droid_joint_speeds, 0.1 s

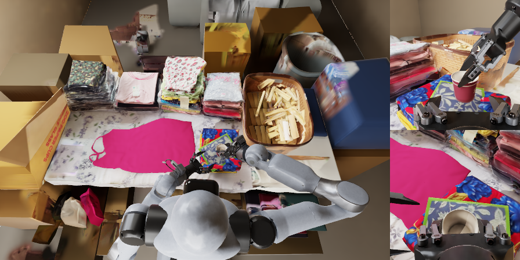R joints -138 -19 98 128 101 -38 15, 440 -120 222, 48 42 -77, 66 -75 0, 61. L joints 77 -72 -10 -134 -4 38 21, 381 -60 223, 63 -72 -29, -76 -65 0, 85. Camera -94 18 1323, 50 1 -86, 4 -100 2

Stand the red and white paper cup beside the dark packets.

[-0.01, -0.01, 0.00, 0.00, 0.02, 0.00, 0.01, 0.39, -0.24, -0.18, 0.24, 0.28, 0.13, 0.00, -0.08, 0.05]
